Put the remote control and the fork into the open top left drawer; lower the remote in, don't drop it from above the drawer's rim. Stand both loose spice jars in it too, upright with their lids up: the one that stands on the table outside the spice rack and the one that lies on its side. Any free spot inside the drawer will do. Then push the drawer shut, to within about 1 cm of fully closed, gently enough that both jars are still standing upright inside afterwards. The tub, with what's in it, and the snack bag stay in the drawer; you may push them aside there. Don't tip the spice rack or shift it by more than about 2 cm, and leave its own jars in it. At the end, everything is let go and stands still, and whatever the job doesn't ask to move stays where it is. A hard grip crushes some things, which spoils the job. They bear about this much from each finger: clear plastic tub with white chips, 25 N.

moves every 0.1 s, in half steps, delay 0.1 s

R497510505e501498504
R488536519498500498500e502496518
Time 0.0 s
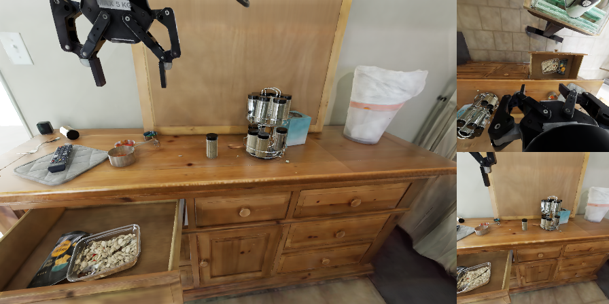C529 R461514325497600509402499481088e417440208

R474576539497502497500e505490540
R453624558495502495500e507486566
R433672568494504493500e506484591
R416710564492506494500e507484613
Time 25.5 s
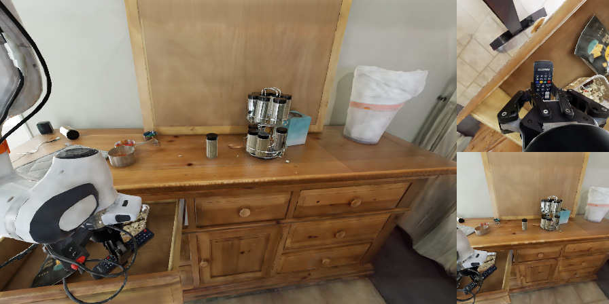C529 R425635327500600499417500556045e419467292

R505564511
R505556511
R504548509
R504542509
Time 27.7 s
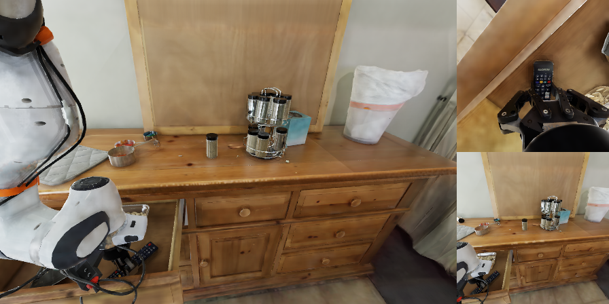C529 R425652327500600500416500555045e421483303

R500500500500502500511
R500490500500502500511
R500482500500500500505
R500444500
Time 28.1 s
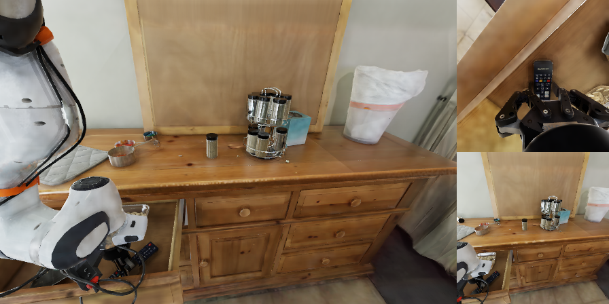C529 R426652327500600500417500555056e421483302

R498406498
R485366499
R474336494
R451322493496496499500
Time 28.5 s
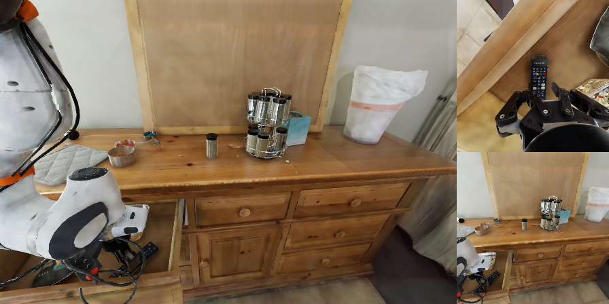C529 R426644330500600502417499555056e420476298

R458362485
R447366481
R441368483496498499500
R434358488
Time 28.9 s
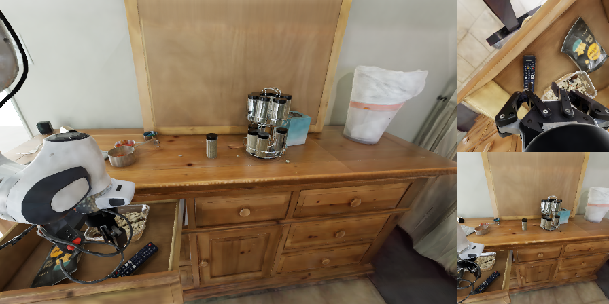C529 R419624333500600503414499552056e414459285

R425346496498500498500
R421340497500500498500
R418344500500498498500
R418350502502496498500
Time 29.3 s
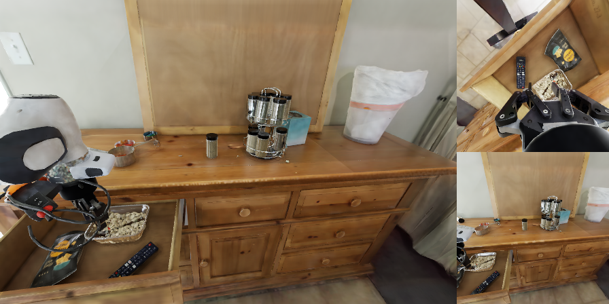C529 R408605337500600503413498549056e408448270

R417362513502496498500
R413374524501494496500
R420400534501494496500
R425422539501494494500
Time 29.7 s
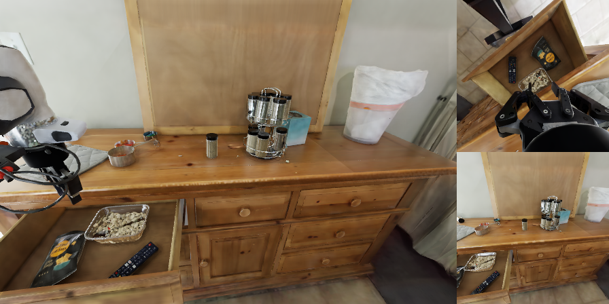C529 R394586342499600506411496545056e408441256

R432442542500494492500
R455464529500498492500
R456478534500496492500
R452490543500496492500
